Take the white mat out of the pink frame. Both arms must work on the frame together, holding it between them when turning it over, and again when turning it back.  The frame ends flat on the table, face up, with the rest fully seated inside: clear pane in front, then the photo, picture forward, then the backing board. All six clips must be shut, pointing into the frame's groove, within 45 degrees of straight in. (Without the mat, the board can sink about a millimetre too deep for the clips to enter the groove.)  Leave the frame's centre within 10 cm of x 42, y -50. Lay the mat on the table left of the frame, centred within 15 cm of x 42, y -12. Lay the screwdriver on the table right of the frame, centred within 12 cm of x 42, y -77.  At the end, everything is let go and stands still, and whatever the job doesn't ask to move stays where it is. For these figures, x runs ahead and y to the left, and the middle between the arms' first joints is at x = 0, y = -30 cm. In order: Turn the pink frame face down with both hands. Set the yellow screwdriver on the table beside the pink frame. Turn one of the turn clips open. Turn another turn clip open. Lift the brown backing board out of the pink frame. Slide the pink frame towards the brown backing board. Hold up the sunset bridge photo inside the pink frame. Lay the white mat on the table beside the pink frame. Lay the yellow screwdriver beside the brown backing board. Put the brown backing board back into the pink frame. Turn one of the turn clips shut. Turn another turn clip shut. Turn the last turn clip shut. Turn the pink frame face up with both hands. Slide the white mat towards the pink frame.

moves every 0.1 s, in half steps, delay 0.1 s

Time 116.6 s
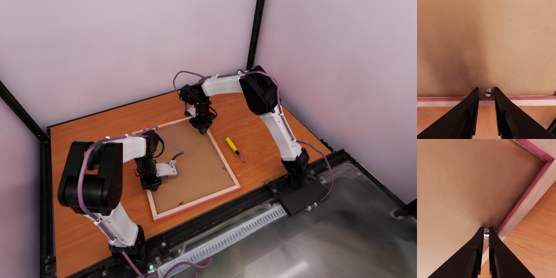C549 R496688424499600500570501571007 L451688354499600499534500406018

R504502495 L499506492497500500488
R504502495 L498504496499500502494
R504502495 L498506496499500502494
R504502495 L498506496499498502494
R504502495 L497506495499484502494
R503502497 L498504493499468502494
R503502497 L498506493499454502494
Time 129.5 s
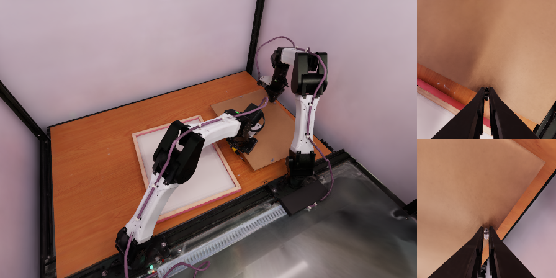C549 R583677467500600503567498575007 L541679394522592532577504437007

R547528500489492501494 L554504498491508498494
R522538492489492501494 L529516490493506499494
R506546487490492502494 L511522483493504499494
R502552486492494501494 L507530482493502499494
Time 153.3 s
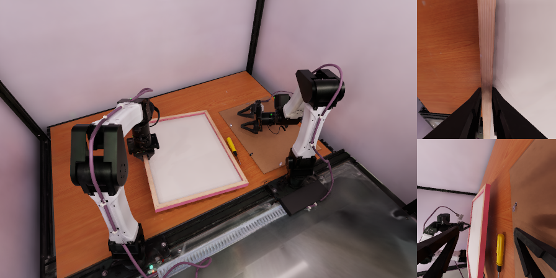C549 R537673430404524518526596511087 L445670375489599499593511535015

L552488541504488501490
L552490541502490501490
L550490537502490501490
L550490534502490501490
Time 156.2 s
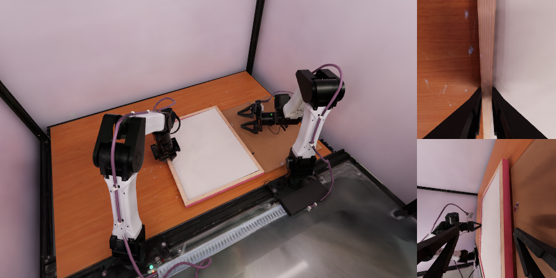C549 R537673430404524518526596511087 L462689385499600506591498541015

L484502491496500505490
L485502493498500506490
L488502495
L491502495
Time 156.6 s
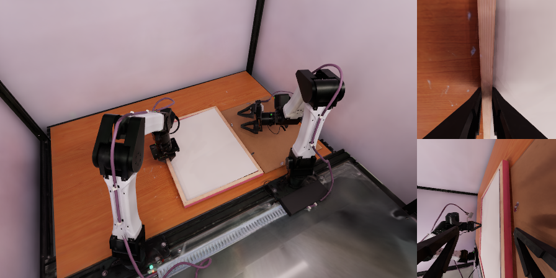C549 R537673430404524518526596511087 L461689385499600505591499541015

L491502495
L491502495
L491502495499500504514
L493502496
L494502498
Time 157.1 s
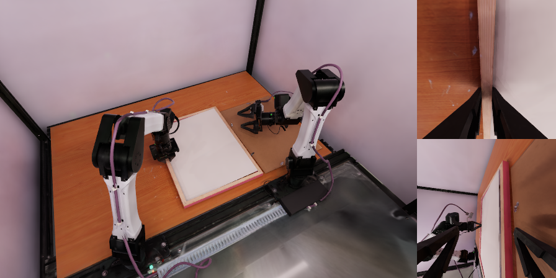C549 R537673430404524518526596511087 L460689385498600505591500541021

L503502500497500500491
L503502500497500500490
L503502500499500502493
hold
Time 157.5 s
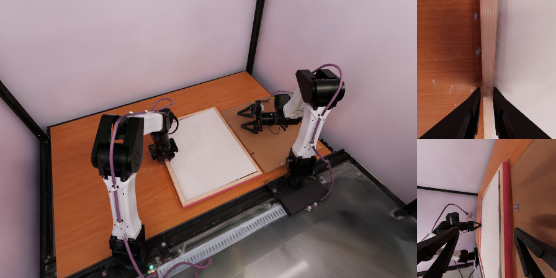C549 R537673430404524518526596511087 L459689385498600505591500541018

hold
hold
R488506490 L500504500
R479512482500502500500 L500506500
R471518476500504500500 L499506502
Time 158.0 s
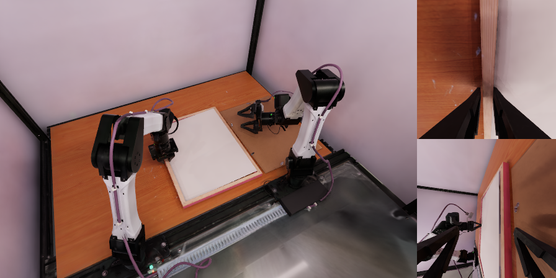C549 R536673429404523518526596512087 L459689385498600505591500541018

R470518480 L500508500
R478512492500508500500 L497508500
R482506500501508498500 L497508500
R486504501500508500500 L497510500
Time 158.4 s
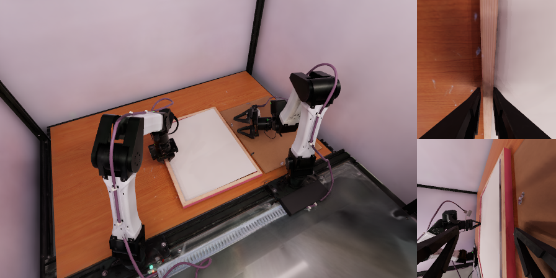C549 R532675425404523518526596512087 L459689385498600505591500541018

R484506500 L500510500
R484510497 L497508500
R483510496 L497508500
R487506497 L497508500
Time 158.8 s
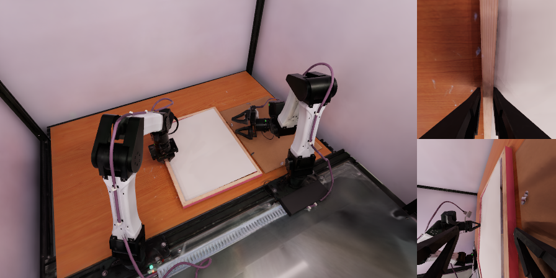C549 R530676424405523519526596512087 L459689385498600505591500541018

R493504499 L497508500
R497504503 L497508500
R499506502 L497508500
R497506500 L497508500
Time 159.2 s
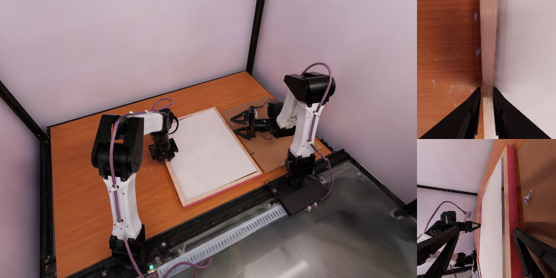C549 R529676424405523520525596512087 L459689385498600505591500541018

R498506499 L497508500
R498506499 L497508500
R498506499 L497508500
L497508500
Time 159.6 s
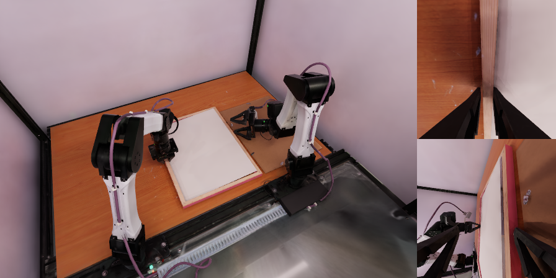C549 R529676424405523520526596511087 L459689385498600505591500541018

L497508500
L498508499
L498508499499502502517
L497508500499502502517
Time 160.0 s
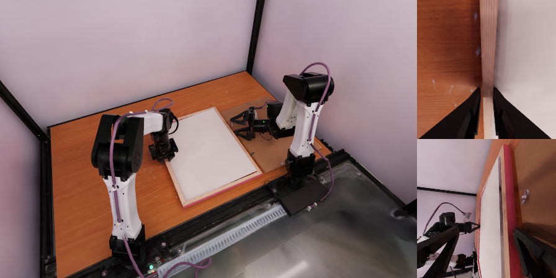C549 R529677424405524521526596510087 L459689384497600505591501541021

L500508500498500499529
L509508502500500494519
L518508507502502491529
L525508511502502488519
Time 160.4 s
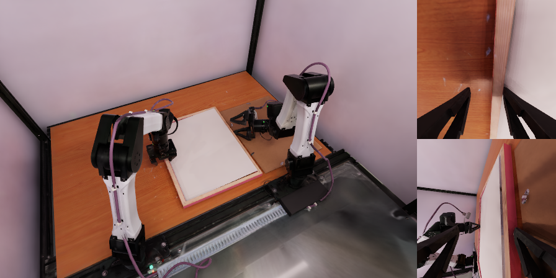C549 R529677424405524521526596510087 L456688383491600503591507542055

L535508514502502488529
L547508519503502487518
R506498502 L557510522503502487511
R510498503 L563510521503502487500
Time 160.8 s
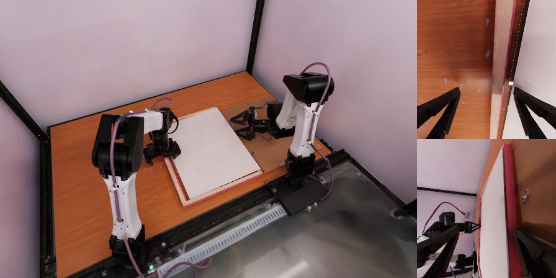C549 R529677424405524521526596510087 L457688384491600503591507541086

R510498503 L556510518500500487500
R513498503 L551510514500500487500
R516498506 L546510510500500487500
R518496507 L546510510500500487500
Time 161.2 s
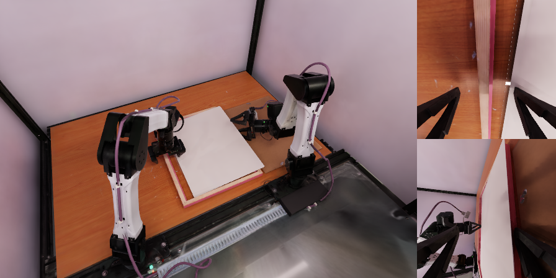C549 R530677424405524521526596509087 L461688387491600504591507541086

R515496507 L545510509500500487500
R509496508 L546510510499500489500
R508496506 L546508507499500489500
R506496508 L543508508499500489500
